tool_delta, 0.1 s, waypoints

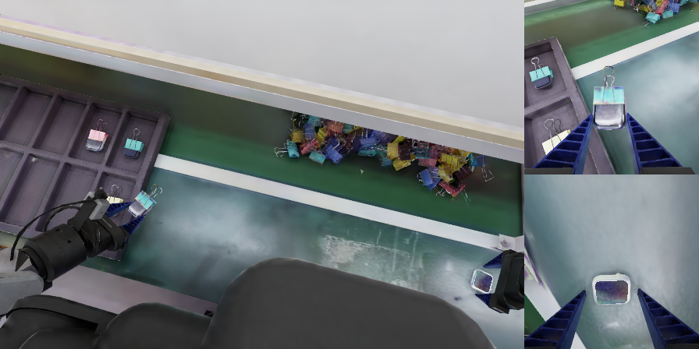R 534 860 18, 0 100 0, -45 0 -89, 72. L -300 791 176, 51 62 59, 76 -2 -64, 46. Camera 876, 0 95 32, 100 0 0

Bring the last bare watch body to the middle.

R500500503500500500460 L493471491507499495454
